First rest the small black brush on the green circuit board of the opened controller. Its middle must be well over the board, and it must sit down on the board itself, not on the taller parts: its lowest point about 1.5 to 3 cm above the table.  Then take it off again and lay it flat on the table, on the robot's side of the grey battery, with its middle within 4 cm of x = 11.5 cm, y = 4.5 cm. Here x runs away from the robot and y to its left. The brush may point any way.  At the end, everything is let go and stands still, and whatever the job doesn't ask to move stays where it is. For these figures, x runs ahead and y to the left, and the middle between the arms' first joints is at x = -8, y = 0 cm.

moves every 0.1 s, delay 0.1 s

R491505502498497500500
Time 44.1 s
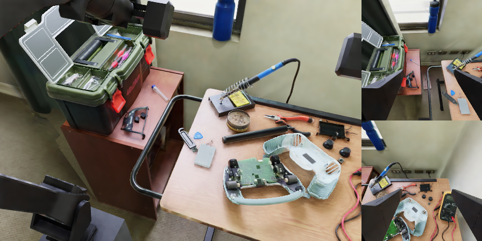C547 R591572341525567570595498467086 L483570380527567570593500464086

R483509503496495500500
R469517505493491499489
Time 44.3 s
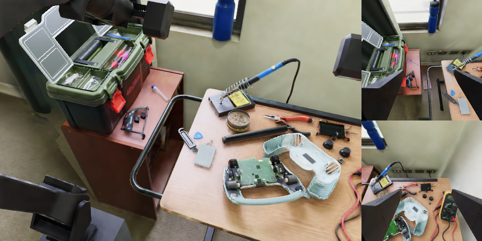C547 R589573341523568569595498470086 L483570380527567570593500464086

R461522507491488499489
R453528508489486499489
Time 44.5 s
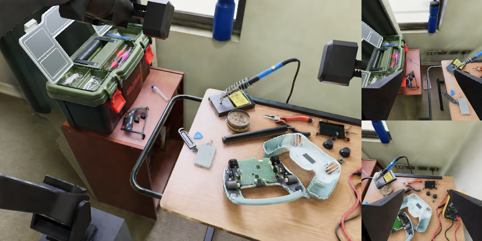C547 R582576342519571567597496477075 L483570380527567570593500464086

R449530509488485499494
R448531509488484499486
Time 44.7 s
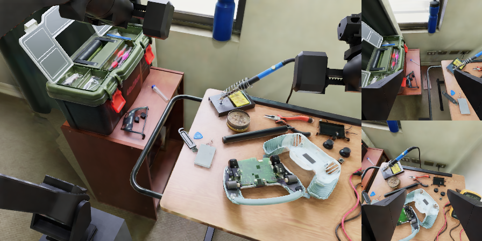C547 R572582344513576563599494487066 L483570380527567570593500464086

R447531509488483500494
R449532508488484499487
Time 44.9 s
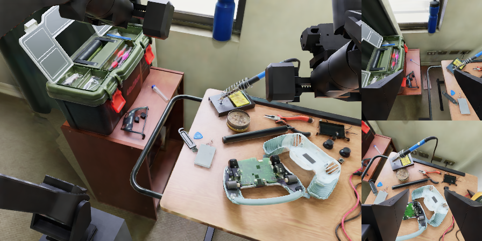C547 R562588346506582557600493499056 L483570380527567570593500464086

R448532509488484499495
R448534509488484499486
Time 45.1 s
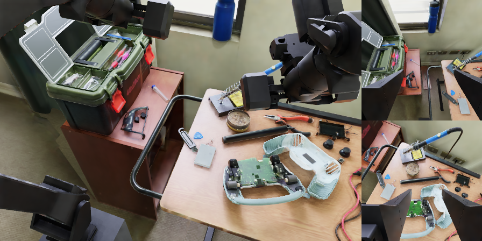C547 R554593347502585553599493508052 L483570380527567570593500464086

R450534509488484499495
R450535508488484499491
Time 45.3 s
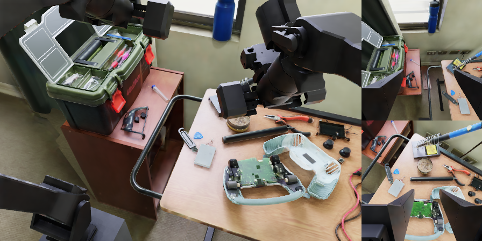C547 R541602349496590543597494522038 L483570380527567570593500464086

R451537509488483499500
R453539508488483499500
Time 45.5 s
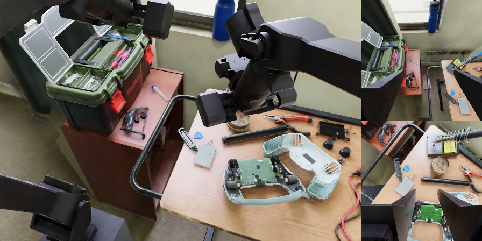C547 R531609350492594534594495534034 L483570380527567570593500464086

R454539507488484499500
R462535506492490500500
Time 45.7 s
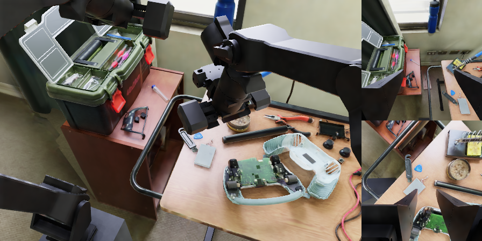C547 R522617352489596525590498545032 L483570380527567570593500464086

R470531506496495500500
R481522505
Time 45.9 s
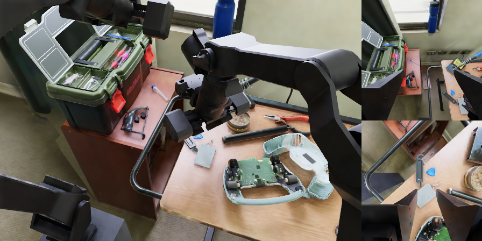C547 R515625352488597519586501551032 L483570380527567570593500464086

R487516503
R493507501
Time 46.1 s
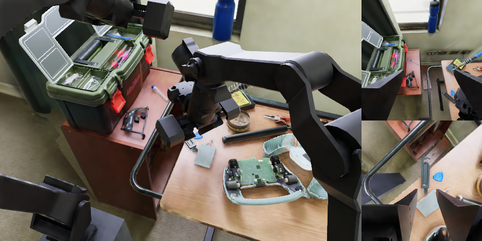C547 R511629353488598518586501551032 L483570380527567570593500464086

R498503501
hold
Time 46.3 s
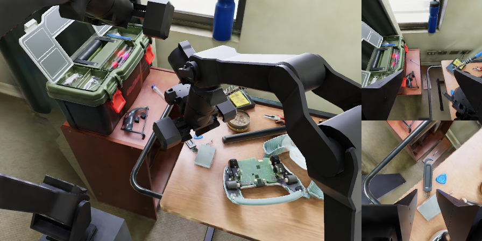C547 R510630353488598518586501551032 L483570380527567570593500464086

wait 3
R500507504501501500500
R501514507501502500500
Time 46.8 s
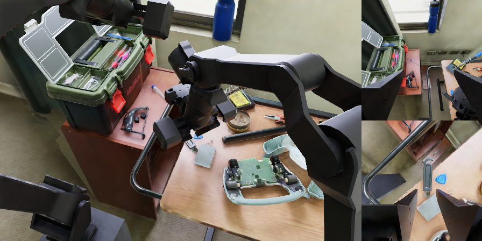C547 R510631353488597519586501551032 L483570380527567570593500464086

R501516505
R501513502
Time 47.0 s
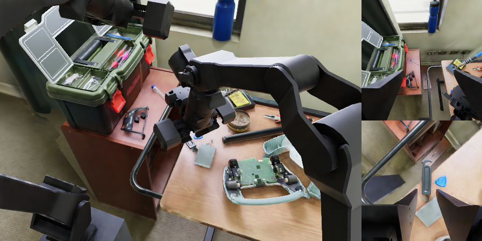C547 R510634355488597519587501550032 L483570380527567570593500464086

R499506500
R500503500
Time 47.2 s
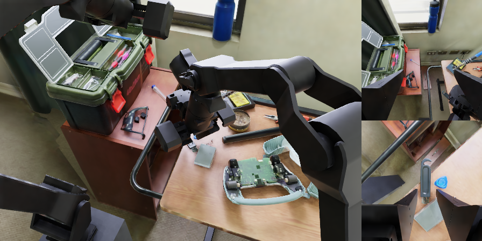C547 R510636355488597519587501550032 L483570380527567570593500464086

hold
hold
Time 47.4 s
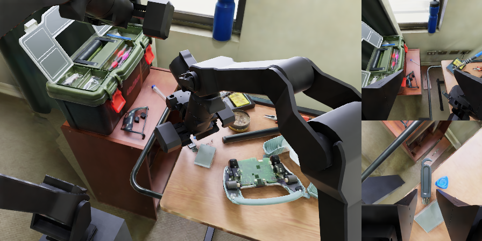C547 R510636355488597519587501550032 L483570380527567570593500464086

hold
R499501500
R499502499
R499503499499501500500
R499503499
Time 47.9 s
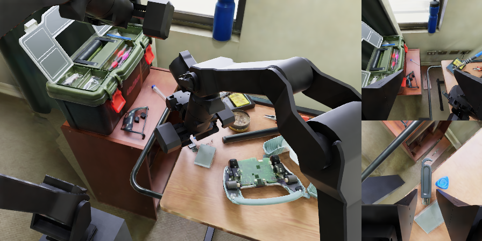C547 R510637355488597519587501550032 L483570380527567570593500464086

R500504500
R500505500
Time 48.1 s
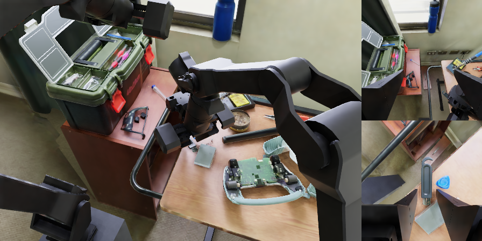C547 R510637355488598519587501549032 L483570380527567570593500464086

R500505500
R500503500
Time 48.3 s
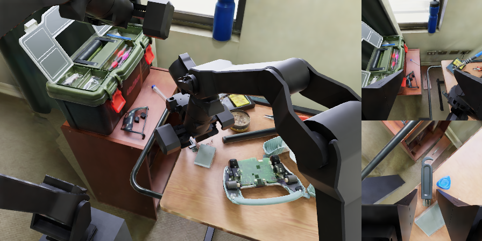C547 R510638355488598519587501549032 L483570380527567570593500464086

R500504500
R500500500
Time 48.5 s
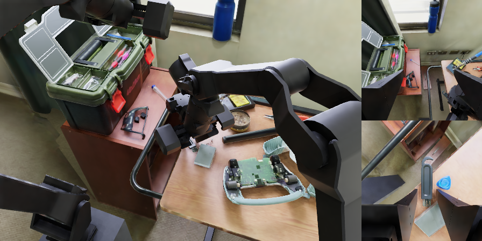C547 R510638355488598519587501549032 L483570380527567570593500464086

R500500500
hold
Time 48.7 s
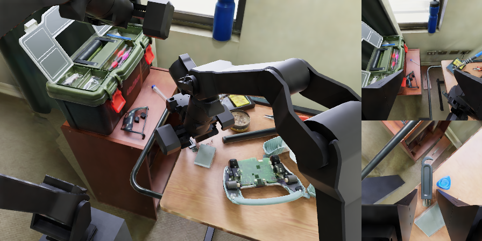C547 R510638355488598519587501549032 L483570380527567570593500464086

hold
hold
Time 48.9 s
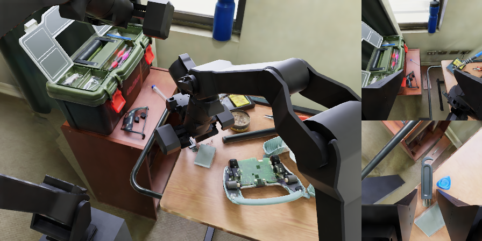C547 R510638355488598519587501549032 L483570380527567570593500464086

R500500500501499501490
R500500500501499501490
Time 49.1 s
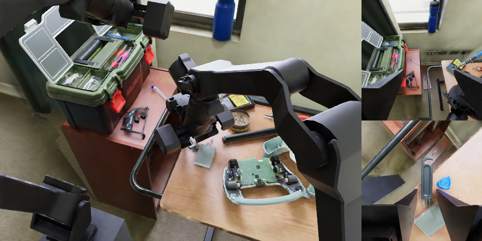C547 R510638355488598519587501549032 L483570380527567570593500464086

R500500500500499500482
R499501499499500500491
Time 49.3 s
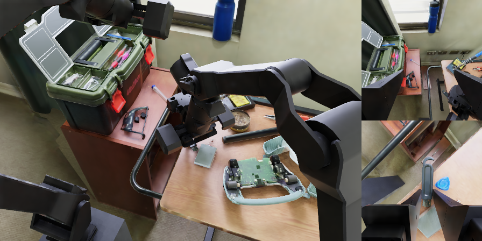C547 R510638355488597520587501549018 L483570380527567570593500464086

R499501500500500500492
R500500500500500500494
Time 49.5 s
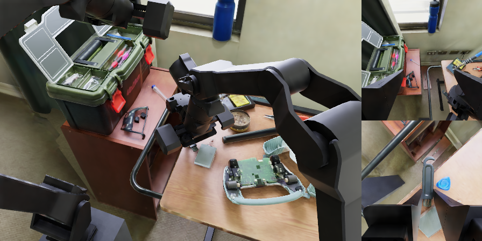C547 R510638355488597519587501549016 L483570380527567570593500464086

R500500500500500500494
R500500500500500500495
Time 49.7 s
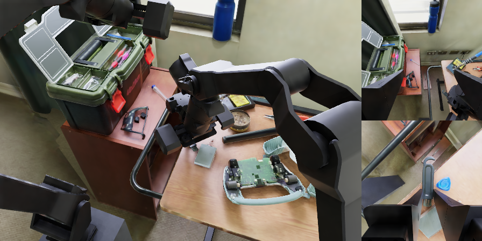C547 R510638355488597519587501549016 L483570380527567570593500464086

R501493500500500500504
R501486499
